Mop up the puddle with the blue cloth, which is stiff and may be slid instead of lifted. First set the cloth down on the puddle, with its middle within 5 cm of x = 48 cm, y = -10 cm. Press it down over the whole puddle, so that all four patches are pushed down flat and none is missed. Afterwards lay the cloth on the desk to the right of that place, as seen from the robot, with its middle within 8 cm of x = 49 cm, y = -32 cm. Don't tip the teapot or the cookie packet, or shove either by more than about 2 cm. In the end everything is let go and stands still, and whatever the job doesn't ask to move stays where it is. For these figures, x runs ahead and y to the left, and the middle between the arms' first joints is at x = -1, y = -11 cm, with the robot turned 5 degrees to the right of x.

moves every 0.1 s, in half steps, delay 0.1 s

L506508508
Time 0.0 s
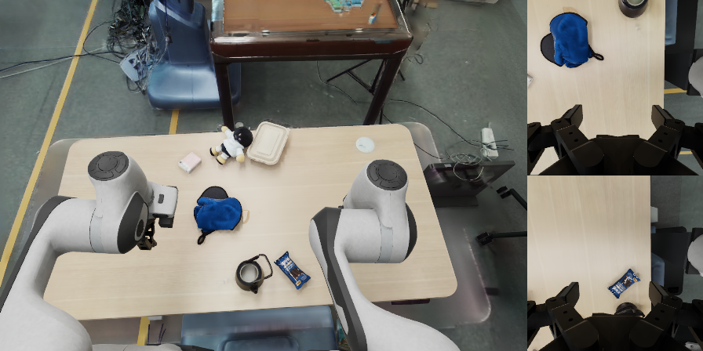C562 R551715324501600502498502400085e548633204 L428714328498600502496502400085e424633208

L511516519
L528536539500502500500
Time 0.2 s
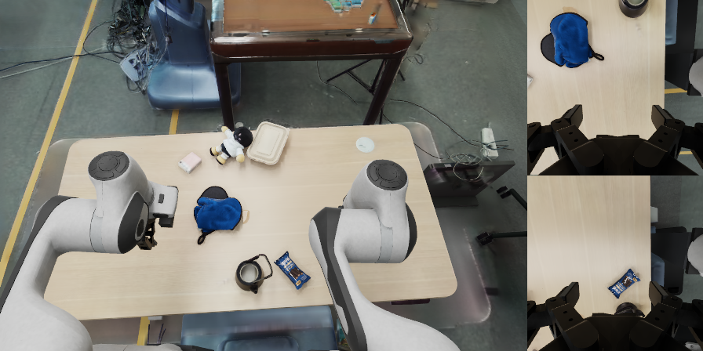C562 R551715324501600502498502400085e548633204 L428715329498600502495502400085e424633209

L539548554
L547564568498504498494
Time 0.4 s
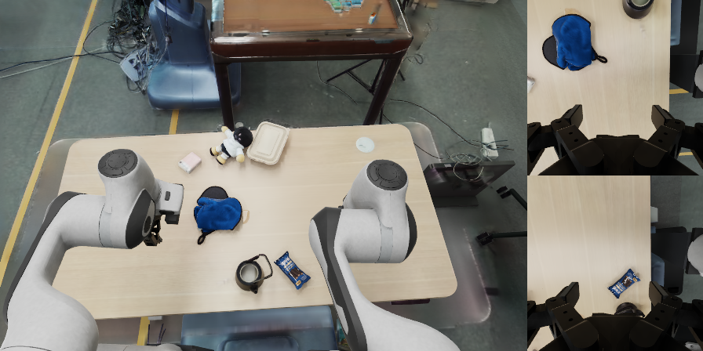C562 R551715324501600502498502400085e548633204 L431719333497600502494502400085e424630215

L548572575498504498494
L548578575500504498493
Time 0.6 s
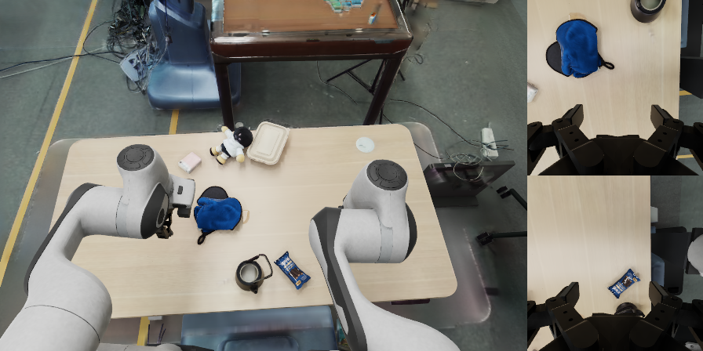C562 R551715324501600502498502400085e548633204 L436726340498600501493501400081e425627226

L549578571500504500500
L545580566500504498500
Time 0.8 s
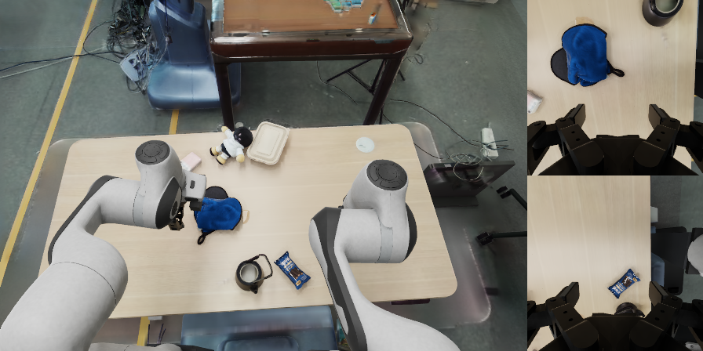C562 R551715324501600502498502400085e548633204 L441735347498600501491501400077e426625238

L543584566498504498500
L541590562498504498500
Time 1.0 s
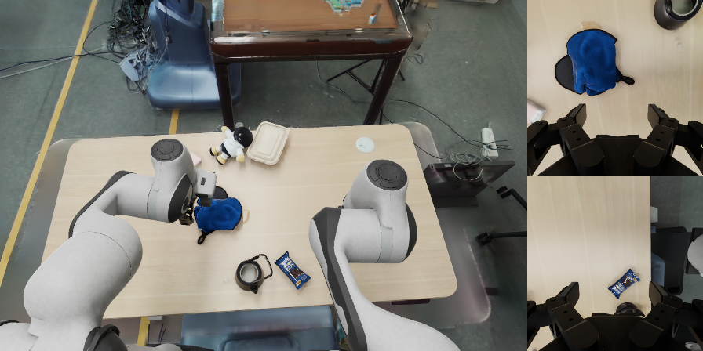C562 R551715324501600502498502400085e548633204 L446744354499600501489501401076e428625250

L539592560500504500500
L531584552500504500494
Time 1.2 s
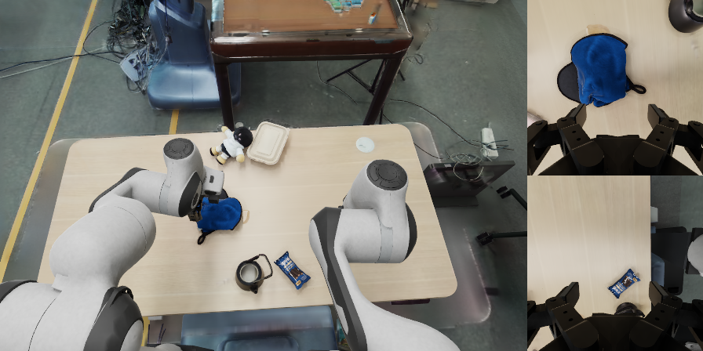C562 R551715324501600502498502400085e548633204 L450754360500600500488500401076e429627263

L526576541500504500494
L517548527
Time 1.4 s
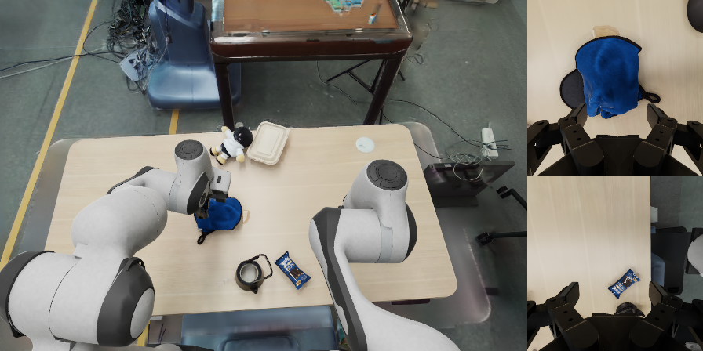C562 R551715324501600502498502400085e548633204 L453763365500600500486500401072e431630273

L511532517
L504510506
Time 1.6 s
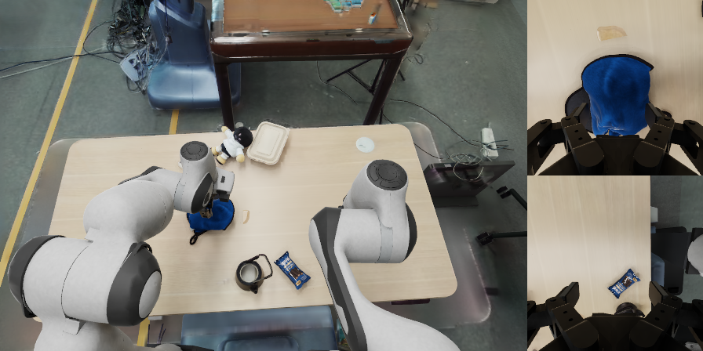C562 R551715324501600502498502400085e548633204 L455768367500600500485500401070e431632279

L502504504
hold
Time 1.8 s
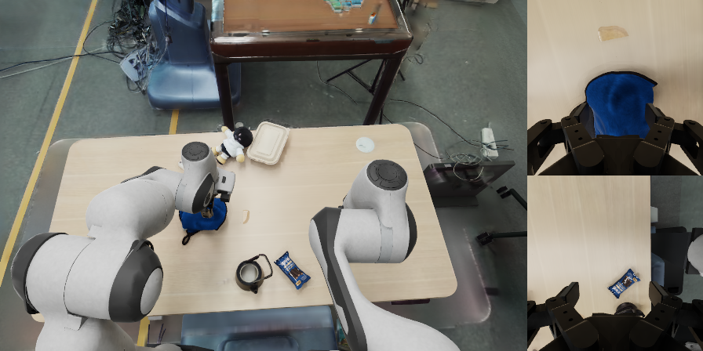C562 R551715324501600502498502400085e548633204 L455768368500600500485500401070e432632280

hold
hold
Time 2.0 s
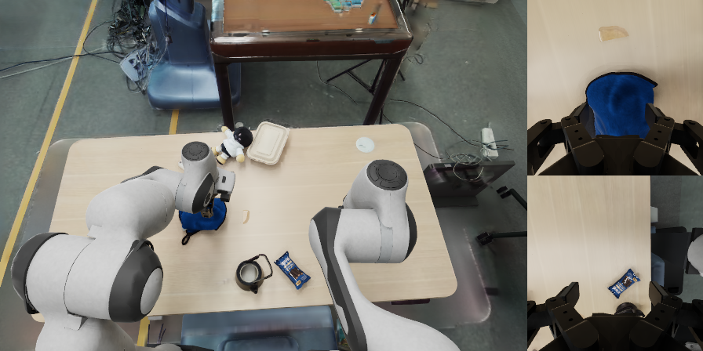C562 R551715324501600502498502400085e548633204 L455768368500600500485500401070e432632280

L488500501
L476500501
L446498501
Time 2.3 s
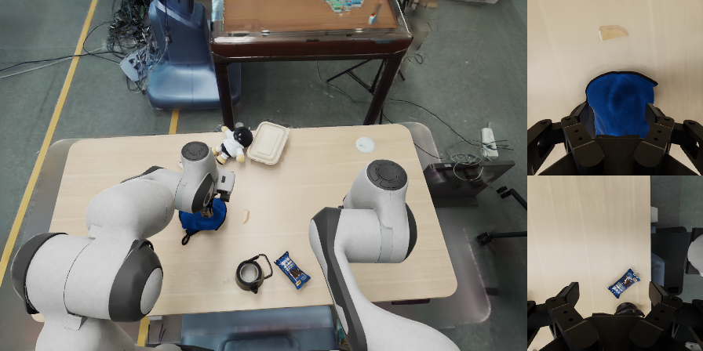C562 R551715324501600502498502400085e548633204 L454768368500600500486500401070e431632280

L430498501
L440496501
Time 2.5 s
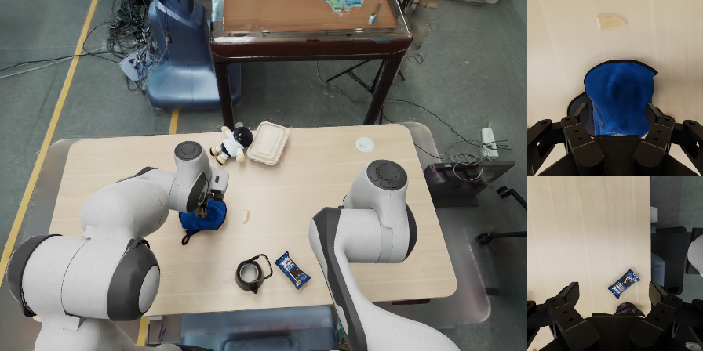C562 R551715324501600502498502400085e548633204 L448768368499600500486500401070e430632279

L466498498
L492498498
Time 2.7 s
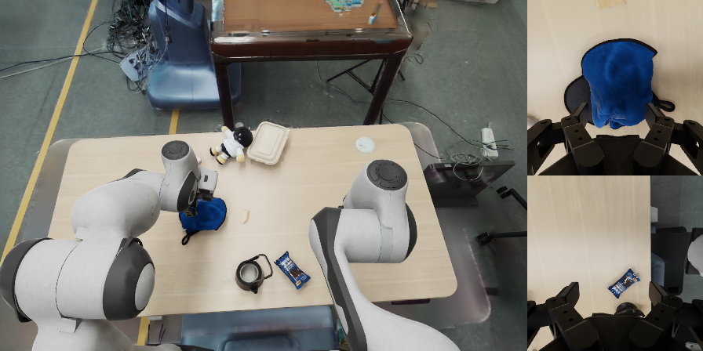C562 R551715324501600502498502400085e548633204 L442768369499600500486500401070e428632279

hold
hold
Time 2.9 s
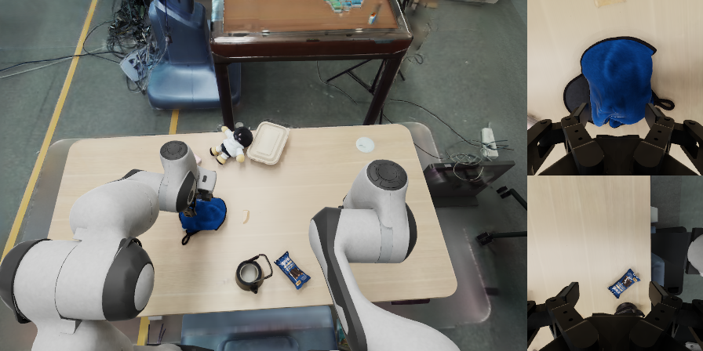C562 R551715324501600502498502400085e548633204 L441768368499600500486500401070e428632278

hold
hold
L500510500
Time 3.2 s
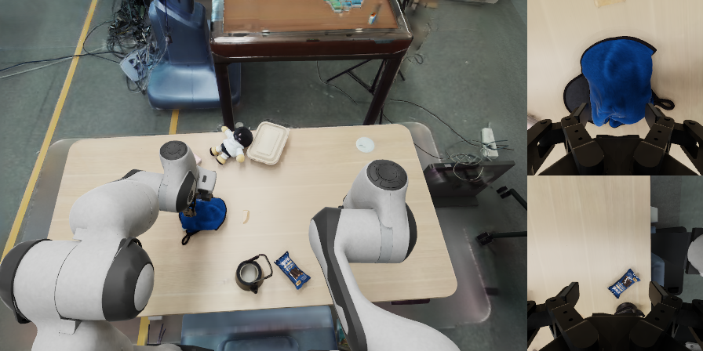C562 R551715324501600502498502400085e548633204 L441768368500600500486500401070e428632278

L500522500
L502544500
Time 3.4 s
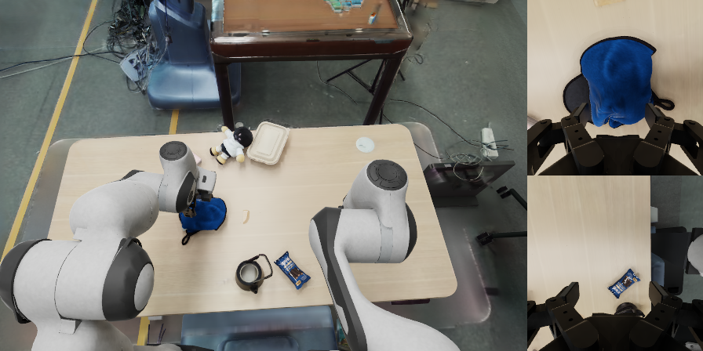C562 R551715324501600502498502400085e548633204 L441769368500600500486500401070e428632279

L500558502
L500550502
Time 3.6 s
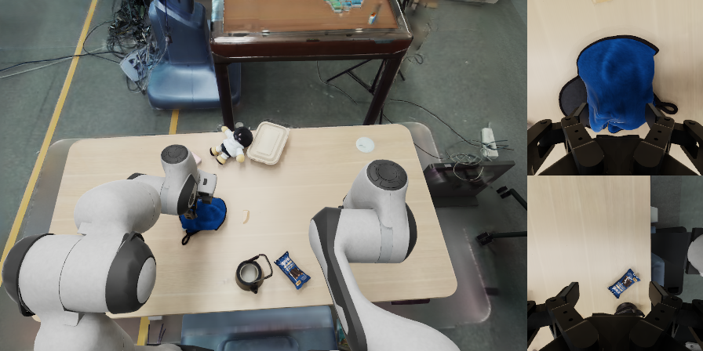C562 R551715324501600502498502400085e548633204 L441774368500600500485500401070e428633282

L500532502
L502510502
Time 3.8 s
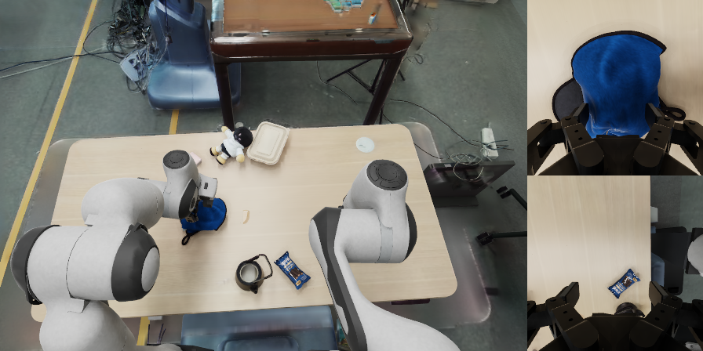C562 R551715324501600502498502400085e548633204 L441778368500600500485500401070e428635286

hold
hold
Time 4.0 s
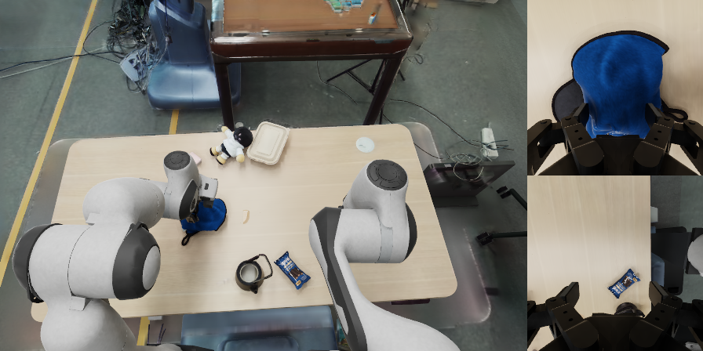C562 R551715324501600502498502400085e548633204 L441779368500600500485500401070e429636286

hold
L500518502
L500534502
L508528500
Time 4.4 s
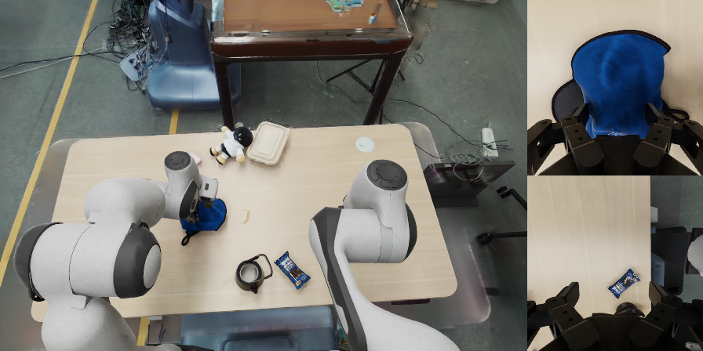C562 R551715324501600502498502400085e548633204 L441781368500600500485500401070e429636287

L518512499
L542510496
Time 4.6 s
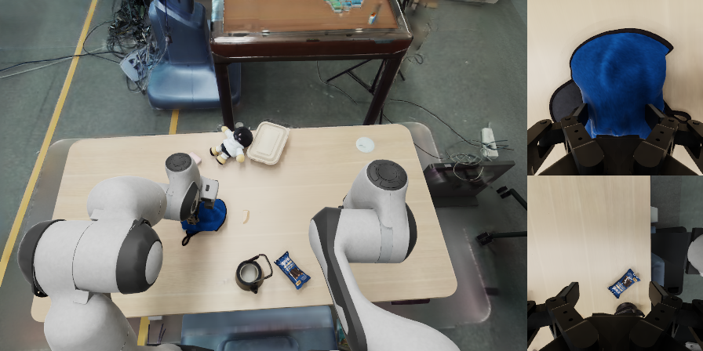C562 R551715324501600502498502400085e548633204 L442782368500600500486500401070e429637289

L560512493
L583512490
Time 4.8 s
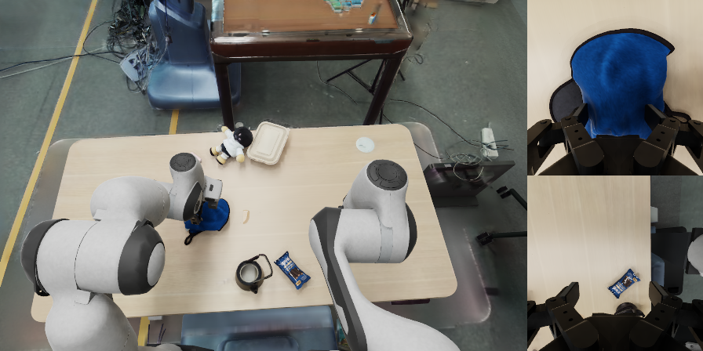C562 R551715324501600502498502400085e548633204 L446782368500600501485500401070e431637289

L589510490
L593506491
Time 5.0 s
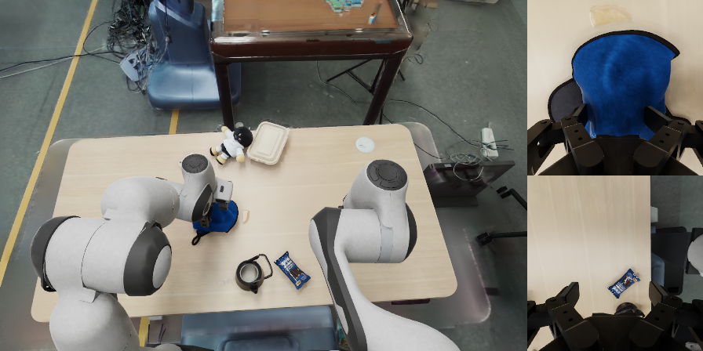C562 R551715324501600502498502400085e548633204 L455783367500600501485501401070e433638289

L589504490
L574502494
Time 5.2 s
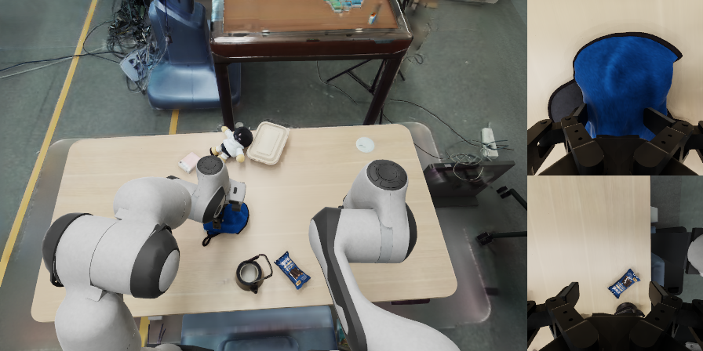C562 R551715324501600502498502400085e548633204 L465783366500600500485500401070e437639290

L562502495
L540502498
